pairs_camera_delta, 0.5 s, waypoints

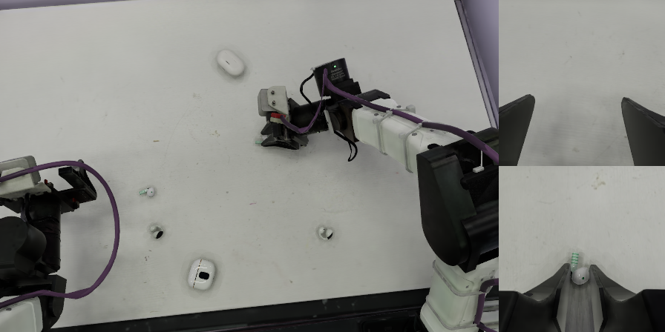R 33 -59 800, -87 18 46, -6 -96 26, 18. L -352 5 704, -22 -86 46, 97 -22 5, 86. Camera 771, 0 -27 -96

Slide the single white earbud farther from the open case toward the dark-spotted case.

R: position x=-27 y=+35 z=-40 rotation rx=+0.5 ry=-1.5 rz=-7.3 grip=-6 | L: position x=+0 y=+0 z=+0
